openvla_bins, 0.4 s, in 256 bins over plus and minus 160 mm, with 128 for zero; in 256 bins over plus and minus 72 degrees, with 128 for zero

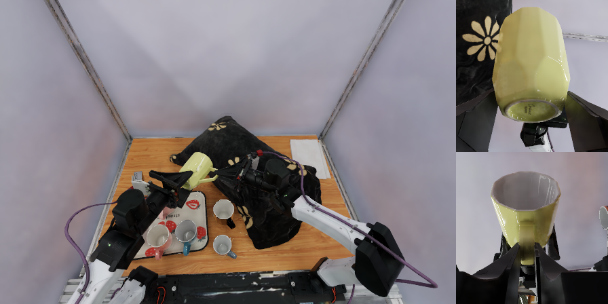R -32 72 670, -91 -31 27, -6 75 66, 14. L -127 92 634, 42 -59 69, 9 -73 -67, 72. Camera 891, 1 -62 -79

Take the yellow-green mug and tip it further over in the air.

128 128 129 128 128 128 0 127 128 128 128 129 127 255
